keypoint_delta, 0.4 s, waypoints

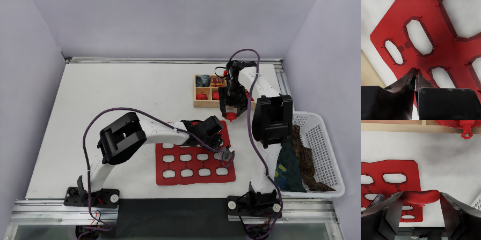R 229 866 543, 0 100 4, 100 0 2, 53. L 134 919 454, 50 82 29, -46 53 -71, 0. Camera 944, 1 86 51, 100 -1 0

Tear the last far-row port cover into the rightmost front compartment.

R557480536513494548488495546 L500472500506496504506495503
